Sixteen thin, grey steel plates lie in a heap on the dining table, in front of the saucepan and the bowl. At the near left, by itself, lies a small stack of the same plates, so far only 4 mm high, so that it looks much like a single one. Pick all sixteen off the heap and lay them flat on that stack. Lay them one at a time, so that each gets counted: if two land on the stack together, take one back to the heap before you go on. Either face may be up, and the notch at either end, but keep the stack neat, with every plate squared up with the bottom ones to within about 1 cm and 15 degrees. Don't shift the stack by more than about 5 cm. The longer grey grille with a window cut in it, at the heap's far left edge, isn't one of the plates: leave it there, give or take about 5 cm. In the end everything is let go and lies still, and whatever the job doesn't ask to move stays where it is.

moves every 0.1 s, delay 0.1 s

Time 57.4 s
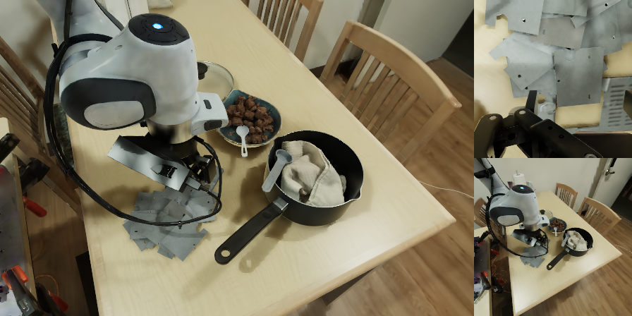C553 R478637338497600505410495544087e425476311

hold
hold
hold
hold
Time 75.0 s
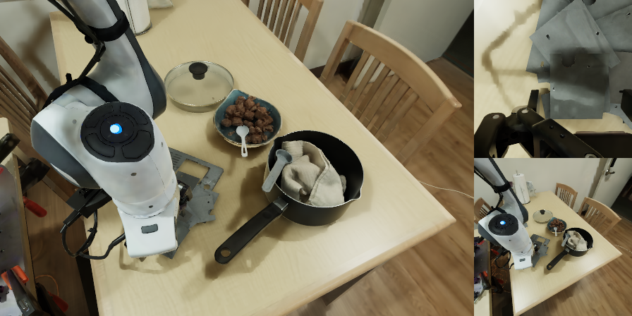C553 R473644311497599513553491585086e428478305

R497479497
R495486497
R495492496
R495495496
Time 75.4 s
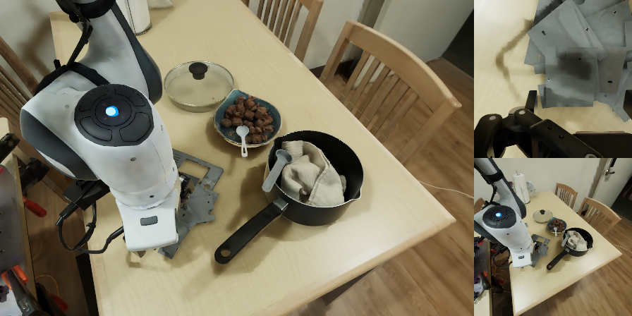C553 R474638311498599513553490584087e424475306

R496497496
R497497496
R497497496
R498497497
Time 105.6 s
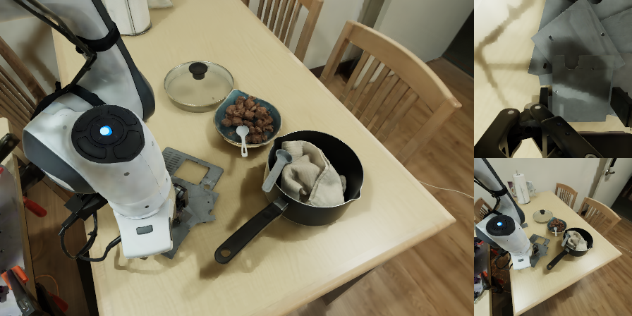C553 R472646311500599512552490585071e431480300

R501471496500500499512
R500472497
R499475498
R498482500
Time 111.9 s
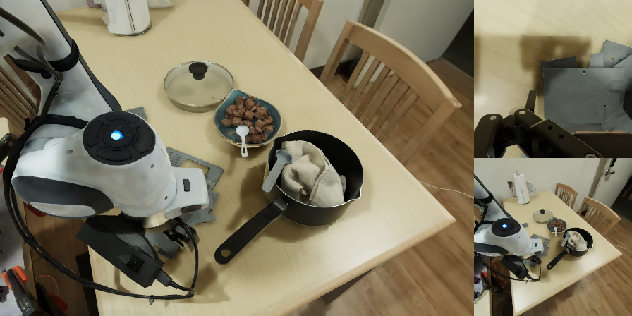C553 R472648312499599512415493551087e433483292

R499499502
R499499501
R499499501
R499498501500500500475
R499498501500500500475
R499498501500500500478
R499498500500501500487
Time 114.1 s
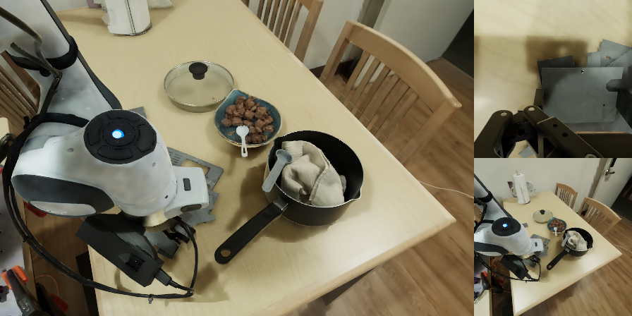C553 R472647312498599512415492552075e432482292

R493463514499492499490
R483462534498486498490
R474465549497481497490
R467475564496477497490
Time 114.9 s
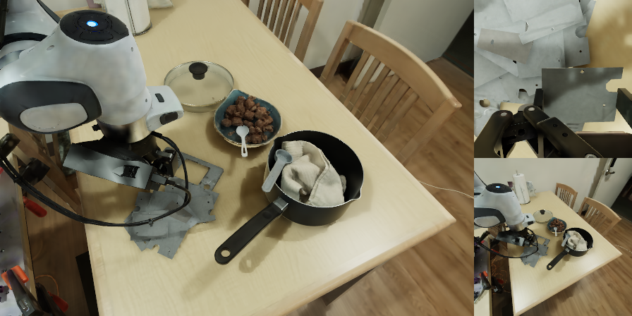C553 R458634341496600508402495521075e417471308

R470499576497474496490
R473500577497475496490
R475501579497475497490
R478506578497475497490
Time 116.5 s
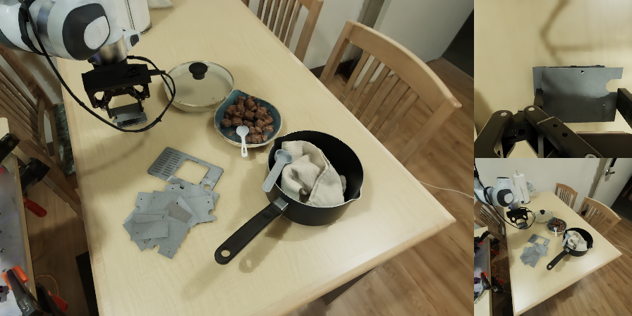C553 R434644393499600497407498463075e414482342

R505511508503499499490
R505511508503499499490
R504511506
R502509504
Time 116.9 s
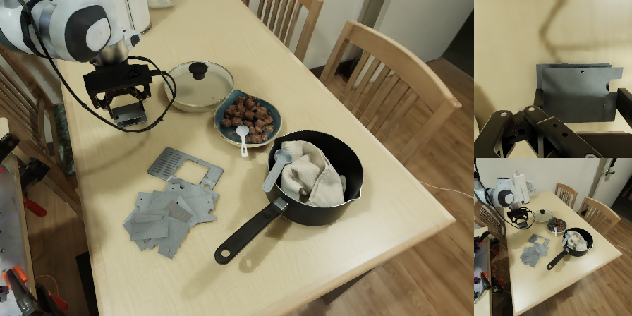C553 R434645394500600499407500462075e414482343

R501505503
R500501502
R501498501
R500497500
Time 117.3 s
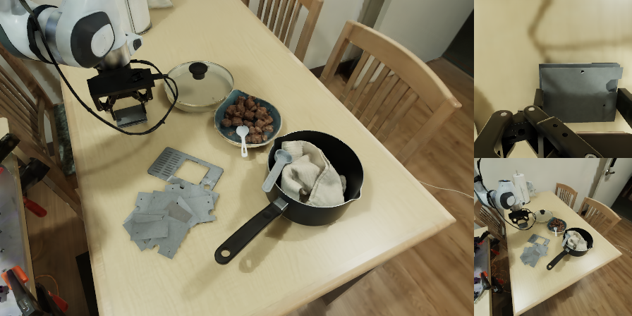C553 R435647395500600500408500462075e415485345

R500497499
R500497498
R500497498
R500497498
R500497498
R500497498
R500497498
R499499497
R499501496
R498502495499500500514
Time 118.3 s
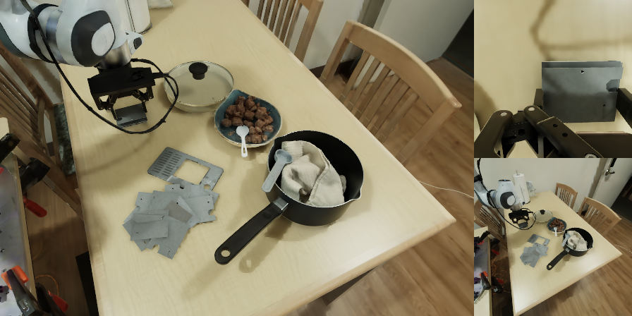C553 R435647396500600500407500462075e415485345

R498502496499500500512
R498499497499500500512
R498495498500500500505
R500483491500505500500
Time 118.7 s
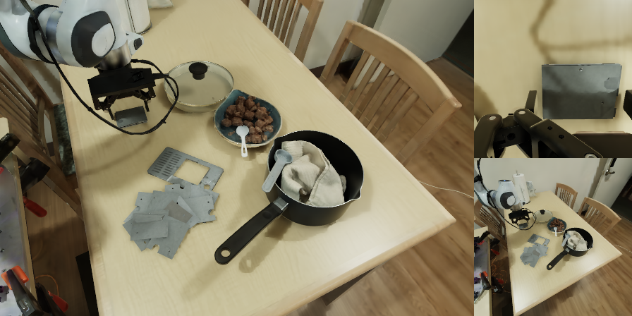C553 R435647395500600500407500462087e415484344

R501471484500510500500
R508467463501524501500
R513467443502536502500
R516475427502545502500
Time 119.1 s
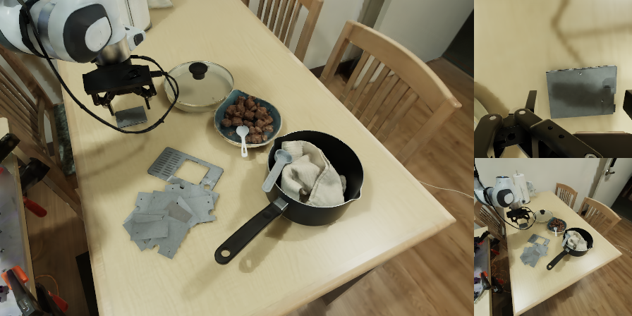C553 R438641391502600502403502475087e413480340

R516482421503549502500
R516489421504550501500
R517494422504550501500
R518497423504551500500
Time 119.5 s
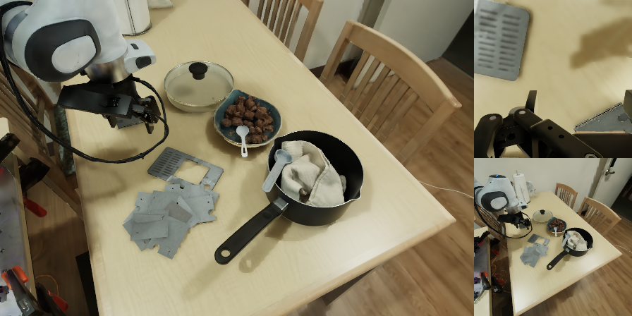C553 R445636369501600503403501524087e412473328

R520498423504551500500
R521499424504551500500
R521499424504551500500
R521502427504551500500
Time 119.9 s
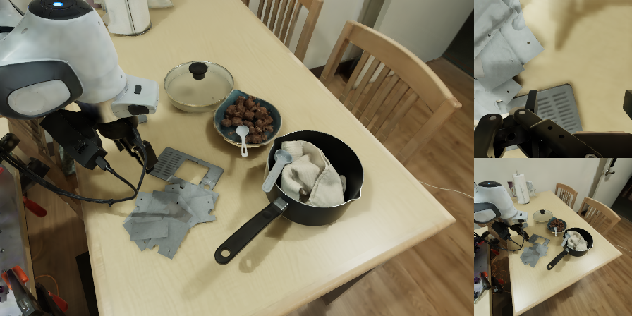C553 R453636345504600506428499570087e414471318

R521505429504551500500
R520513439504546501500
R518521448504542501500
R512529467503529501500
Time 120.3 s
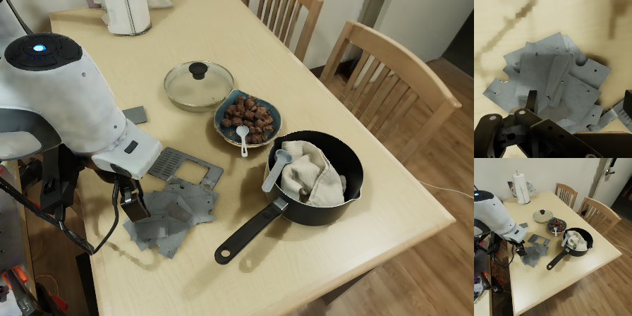C553 R460636322508600506471497596087e419472307

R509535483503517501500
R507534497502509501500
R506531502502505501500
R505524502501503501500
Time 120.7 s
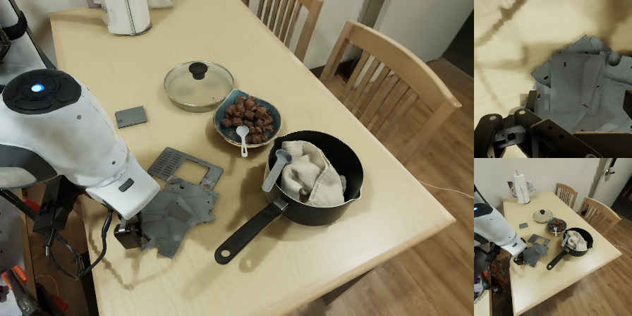C553 R462642316509599506488495599087e426476303

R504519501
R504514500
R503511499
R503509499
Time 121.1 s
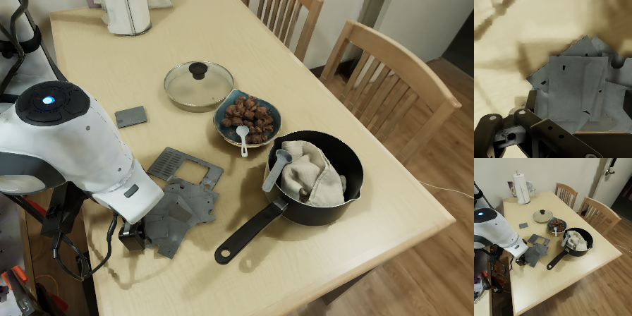C553 R463645316509599507489494599087e430480303

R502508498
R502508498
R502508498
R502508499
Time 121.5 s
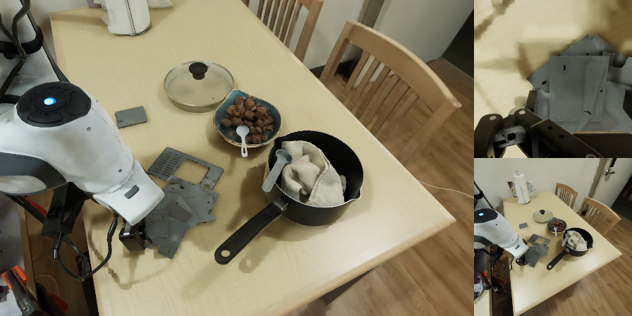C553 R463645316509599507490494599087e431480303

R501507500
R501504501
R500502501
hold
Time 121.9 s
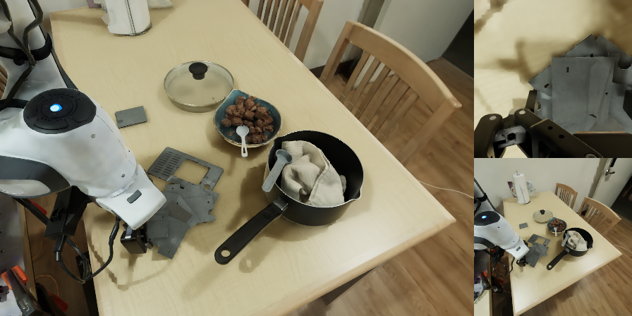C553 R463648316509599507492494599087e433482303

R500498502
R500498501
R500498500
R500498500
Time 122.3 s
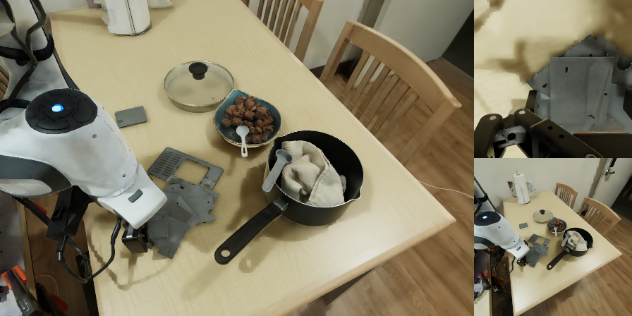C553 R463648316509599507490494599087e433482303

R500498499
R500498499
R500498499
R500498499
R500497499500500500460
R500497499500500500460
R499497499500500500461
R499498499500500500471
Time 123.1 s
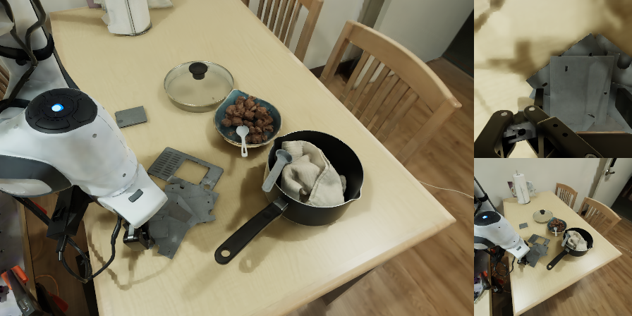C553 R464648316509599507490494599070e433482303

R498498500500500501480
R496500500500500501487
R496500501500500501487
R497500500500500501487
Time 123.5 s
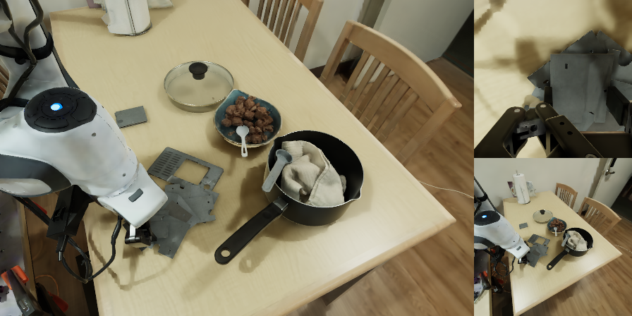C553 R464647316509599507490494599059e433482302

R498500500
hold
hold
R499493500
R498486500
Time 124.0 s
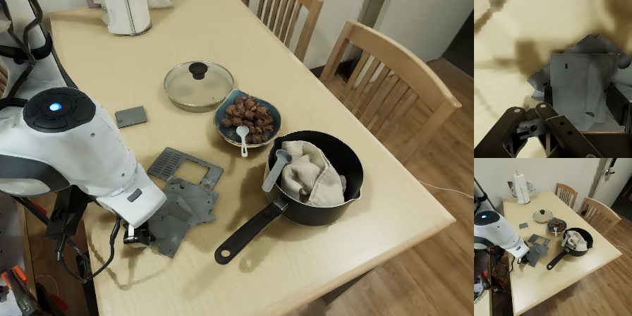C553 R463647316509599507490494599059e432481303

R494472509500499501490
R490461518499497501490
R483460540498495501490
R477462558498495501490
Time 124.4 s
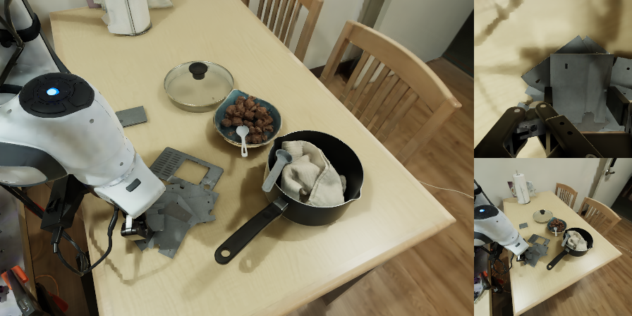C553 R462642319507600507487494599059e426477304

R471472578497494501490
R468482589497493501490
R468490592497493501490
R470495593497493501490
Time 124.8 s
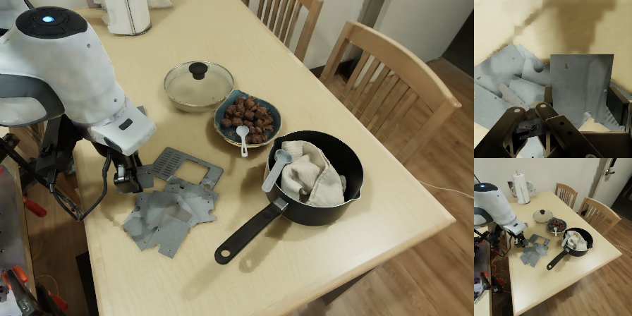C553 R453634340504600505478496598059e412470317

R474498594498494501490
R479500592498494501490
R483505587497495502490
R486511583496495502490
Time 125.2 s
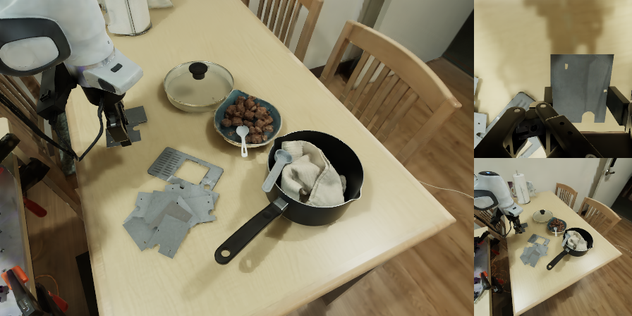C553 R441632368502600504468497595059e402470329

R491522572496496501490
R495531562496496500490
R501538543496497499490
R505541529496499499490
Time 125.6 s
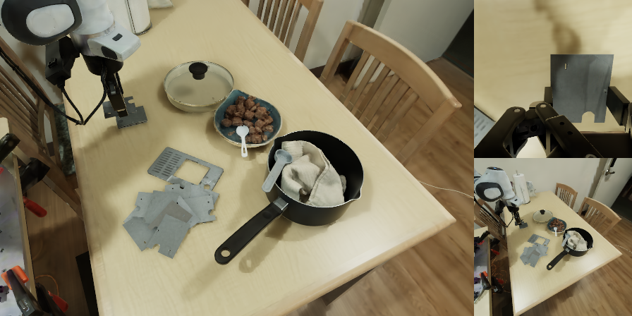C553 R434633389499600503462497593059e399473338

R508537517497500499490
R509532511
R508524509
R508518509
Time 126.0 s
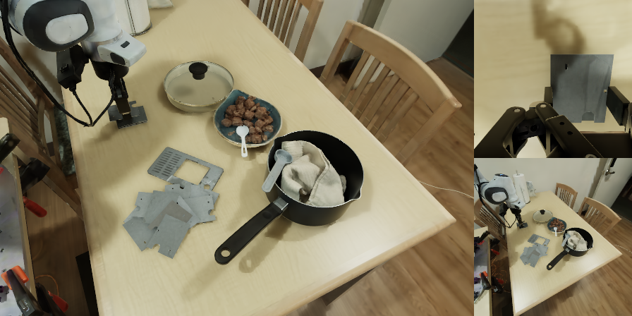C553 R434641393497600500461499592059e401479346

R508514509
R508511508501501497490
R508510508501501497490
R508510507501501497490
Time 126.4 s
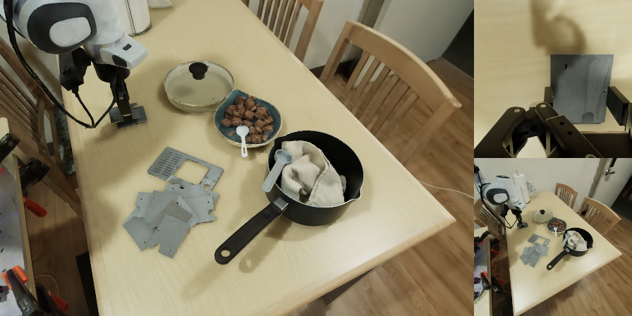C553 R434642393497600499461500592059e402480348

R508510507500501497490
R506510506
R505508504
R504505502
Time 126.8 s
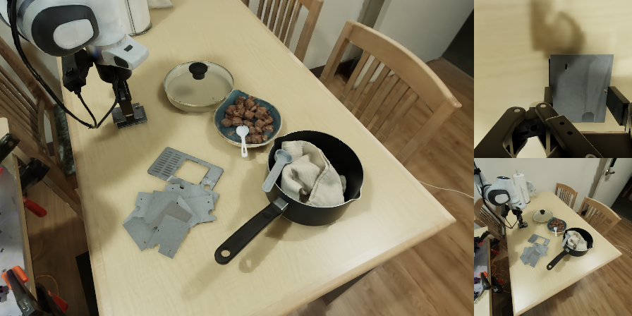C553 R435644395499600500461500592059e403481349

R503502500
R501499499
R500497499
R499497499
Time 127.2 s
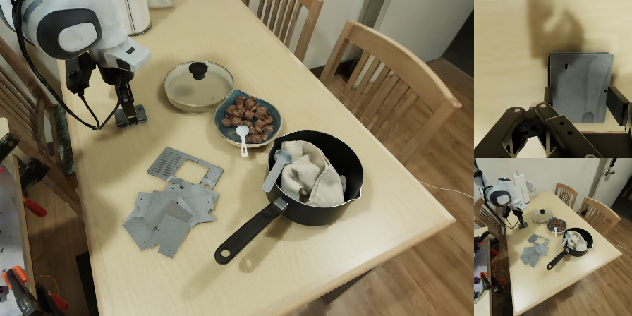C553 R436646395500600499462501592059e403483351

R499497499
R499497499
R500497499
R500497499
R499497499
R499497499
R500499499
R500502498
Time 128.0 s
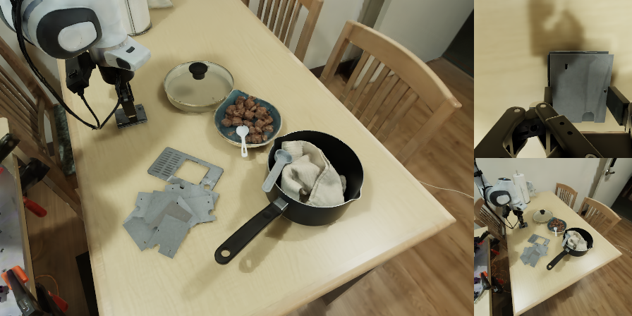C553 R436645396500600499462501592059e403483351

R500502498500500501529
R500503498500500501529
R500500498500500501528
R500496498500500501520
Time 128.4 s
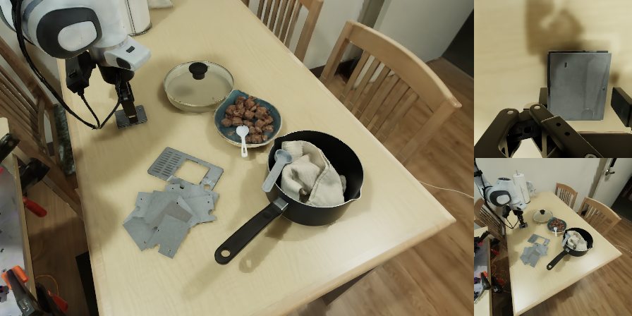C553 R436645396500600499462501592072e403483351

R503486490500498501511
R506476481501496501500
R515473458501490501500
R522473438501485501500
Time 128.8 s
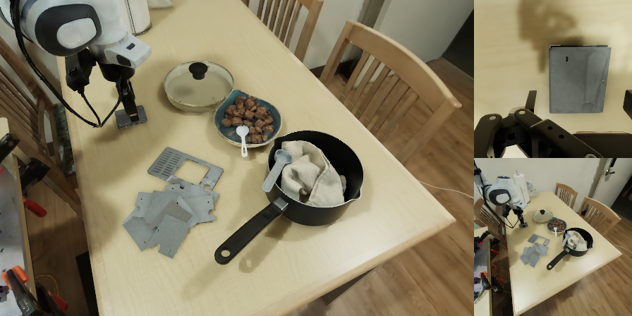C553 R438642395501600501461500592087e403481348

R527479421502480501500
R529486413503478500500
R529491412504476500500
R529495413504475499500
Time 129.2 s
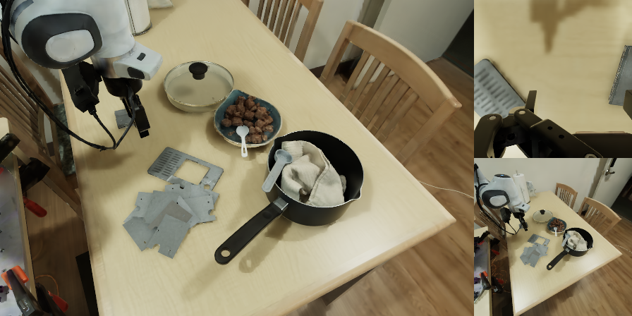C553 R448637373500600502446499584087e408475335

R529497416504475499500
R530497418504474499500
R531498420504474499500
R532498421505475498500
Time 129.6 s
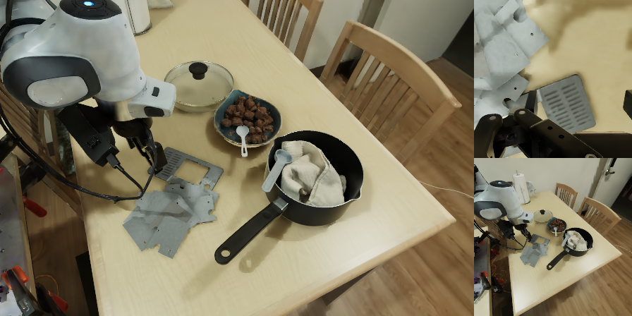C553 R458636346499600505428496570087e416472318

R531502425505476498500
R530506429505476498500
R525516442504478499500
R523525455504480500500
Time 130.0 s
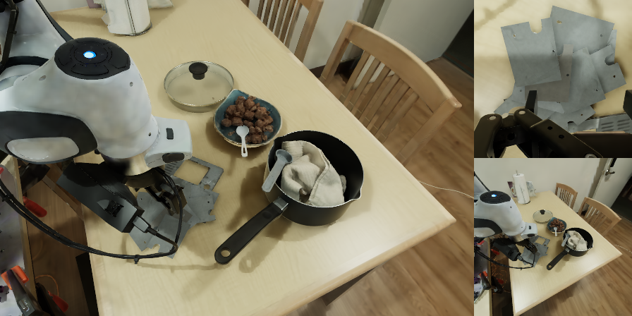C553 R467636320501600507415497552087e420473301

R518532475504486501500
R514536489503491502500
R510533498503494501500
R509528503502495500500
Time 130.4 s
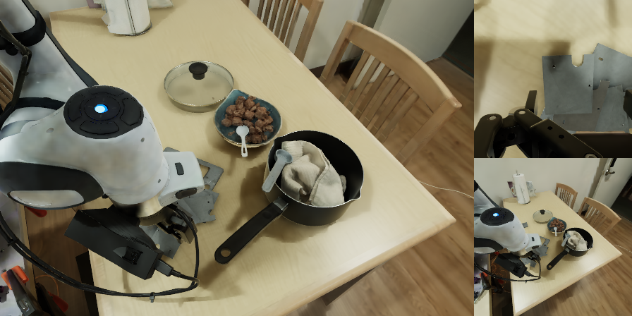C553 R471641310499600509409495542087e426477293

R508521505502496499500
R507516504502497499500
R507511503501497499500
R506509501501497499500
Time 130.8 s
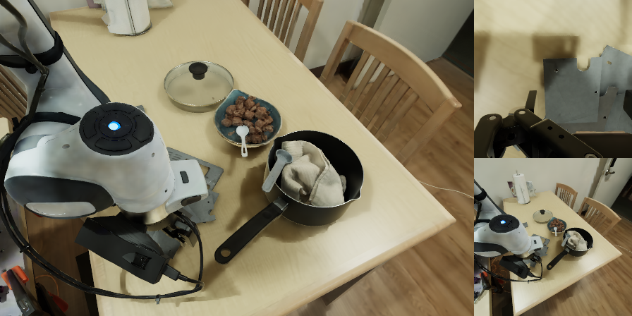C553 R471646311498599510409494541087e431481292

R506507501501497499500
R506507501501497499500
R505507501
R505507501
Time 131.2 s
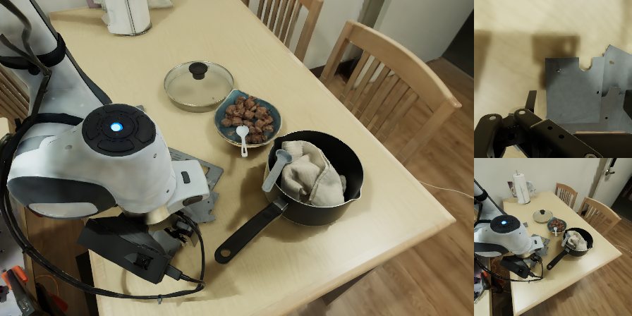C553 R472646311498599510408494540087e431481292

R503506501
R502504500
hold
hold
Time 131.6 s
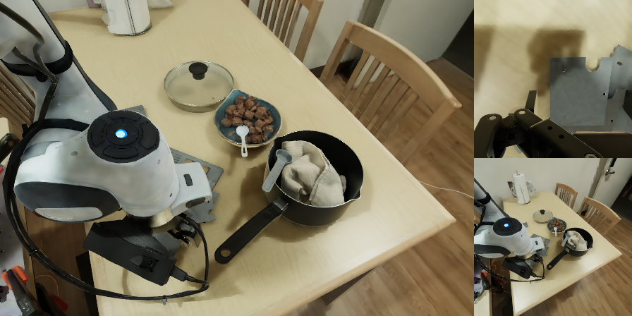C553 R473648311498599511408494538087e433483292

R500498500
R499498500
R499498500
R499498500
R499498500
R499498500
R499498500
R499498500
R499497500500501500460
R499497500500501500460
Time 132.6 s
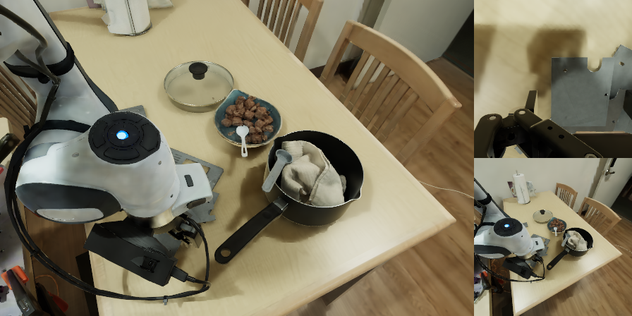C553 R473649311498599511408494538086e433483291

R499497500500501500461
R499497500500501500471
R498497500500500500480
R498499501500500500487
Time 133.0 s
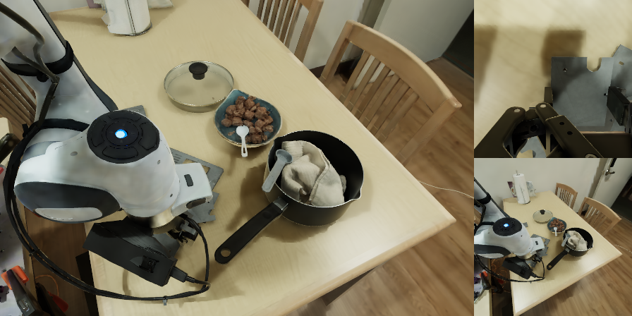C553 R473648311499599511408495539059e433483292

R498500501500500500487
R499500501500500500487
hold
hold
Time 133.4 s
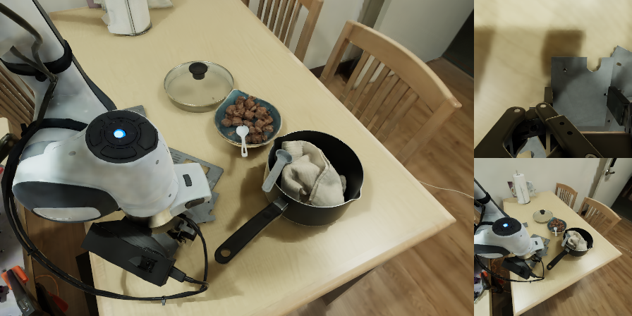C553 R473648311499599511408495539059e432482292

R501493500
R501486500
R497472507500503500490
R491461513499507501490
R480459531498512502490
R471461547497516503490
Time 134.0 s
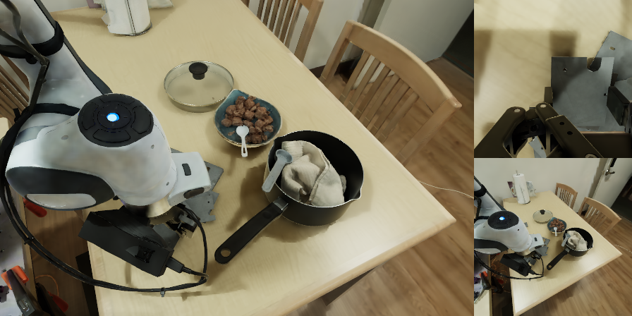C553 R473642314501599512409496542059e428478294

R462472564496519503490
R458481574496520503490
R457489579495521503490
R461493578495522502490
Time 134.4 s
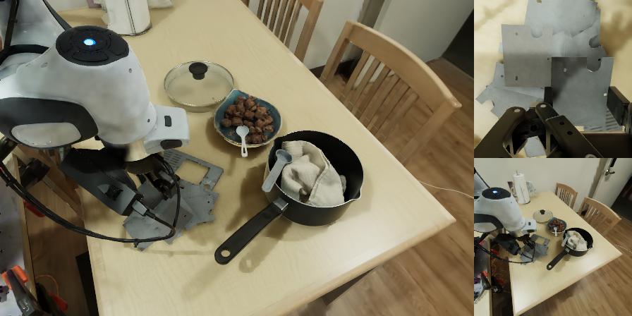C553 R463635334500600509418495557059e418472306

R464496576496523501490
R467497576496524501490
R469498576496524501490
R471499578496524501490
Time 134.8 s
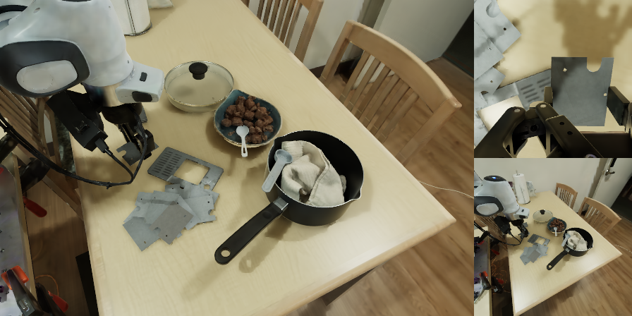C553 R450633359501600506432496573059e410470322

R473504576496523502490
R474509574495523502490
R480519563495520503490
R485528554495518503490
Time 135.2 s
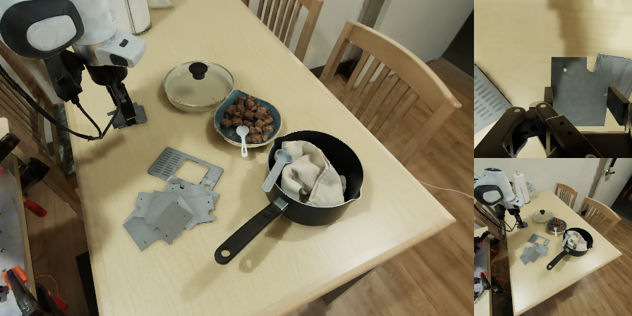C553 R439631382502600505449497586059e402472333

R494534537495514502490
R501538523495510502490
R506535511495506501490
R509530505496504501490
